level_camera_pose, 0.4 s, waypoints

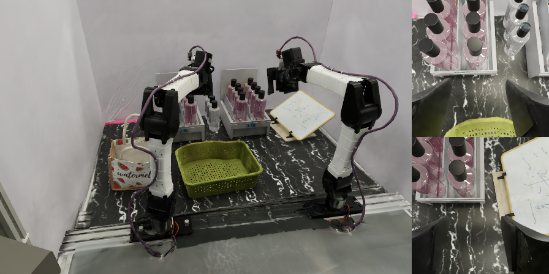R 309 498 1155, -13 50 85, 99 -1 15, 70. L -46 488 1112, -16 45 88, 98 1 18, 70. Camera 776, 0 54 84, 100 0 0
R577624539487550585599499515070 L488622528484545588598501518070

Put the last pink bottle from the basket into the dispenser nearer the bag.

L488620527482544588598501520070
